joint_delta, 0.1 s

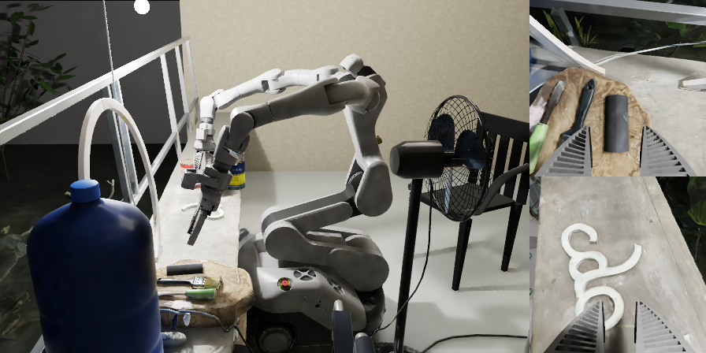R joints 17 -52 -109 -60 44 -9 62, 615 -275 122, 13 45 -88, 96 -28 0, 40. L joints -47 61 136 -69 -115 51 4, 637 484 191, 41 1 -91, 4 -100 0, 65. Camera 558 1842 877, -11 -93 -34, -99 11 0

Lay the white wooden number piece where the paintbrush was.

done
